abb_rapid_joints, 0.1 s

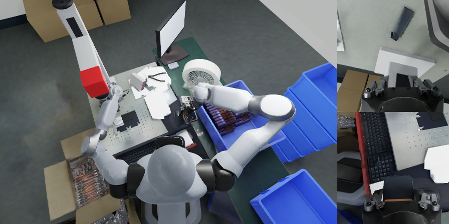R joints -106 -51 70 111 66 -23 -52, 377 -91 168, -7 34 -94, 99 16 -1, 69. L joints 15 -53 5 -73 90 -27 61, 735 423 82, 64 38 -67, -59 80 -12, 45. Camera -107 8 1214, 46 -2 -89, -6 -100 -1
T_ROB_R: MoveAbsJ [-106.1,-50.6,69.5,111.1,66.0,-23.0,-51.5], vmax, fine, tool0;
T_ROB_R: g_MoveTo 69.3;
T_ROB_L: MoveAbsJ [15.3,-53.5,4.7,-72.5,90.1,-26.6,61.4], vmax, fine, tool0;
T_ROB_L: g_MoveTo 45.2;

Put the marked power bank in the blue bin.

T_ROB_R: MoveAbsJ [-102.9,-47.2,67.2,112.8,63.8,-22.7,-53.3], vmax, fine, tool0;
T_ROB_R: g_MoveTo 28.8;
T_ROB_L: MoveAbsJ [14.0,-55.7,5.2,-70.2,89.7,-26.7,63.2], vmax, fine, tool0;
T_ROB_L: g_MoveTo 44.3;
